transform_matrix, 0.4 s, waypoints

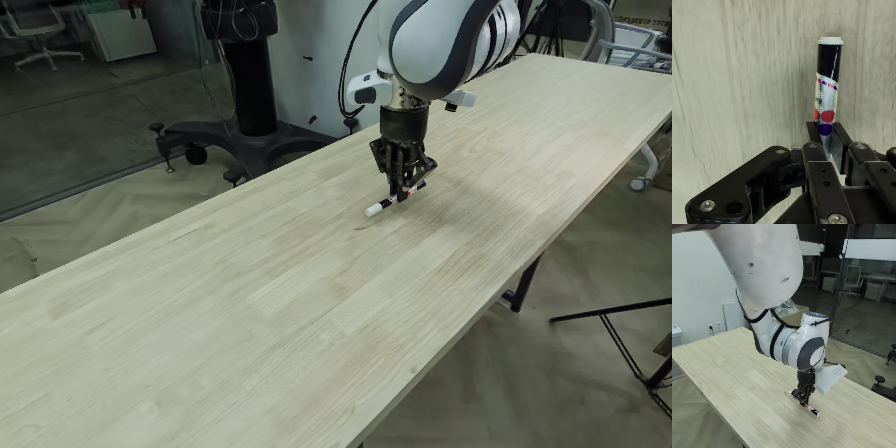R 616 -126 31, 0 0 -100, -100 10 0, 15. Camera 279 338 409, 58 -53 -62, -70 -71 -4
matrix: -0.096 -0.995 -0.004 0.616 -0.995 0.096 -0.003 -0.126 0.004 0.004 -1.000 0.031; gripper: 0.015

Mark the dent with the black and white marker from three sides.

matrix: -0.601 -0.799 -0.005 0.568 -0.799 0.601 -0.001 -0.078 0.004 0.003 -1.000 0.053; gripper: 0.000
